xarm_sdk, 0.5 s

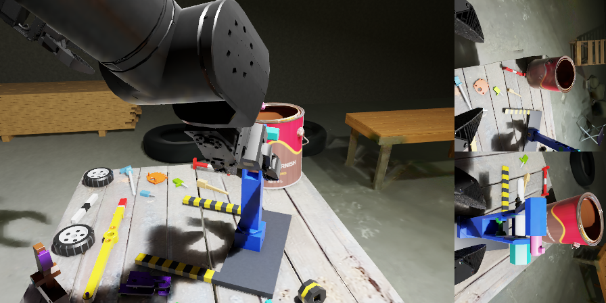R 558 -72 181, 33 63 -70, 89 -46 0, 54. L 260 343 294, 77 -20 -60, -25 -97 0, 92. Camera 424 -588 467, 16 90 -41, 99 -17 0
right.set_servo_cartesian([558.2, -72.4, 181.5, -179.8, -45.4, 62.3])
right.set_gripper_position(495)
left.set_servo_cartesian([260.2, 343.0, 293.7, -179.8, -52.8, -14.5])
left.set_gripper_position(850)

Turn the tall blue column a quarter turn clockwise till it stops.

right.set_servo_cartesian([560.0, -68.6, 177.7, -179.8, -45.6, 62.3])
right.set_gripper_position(494)
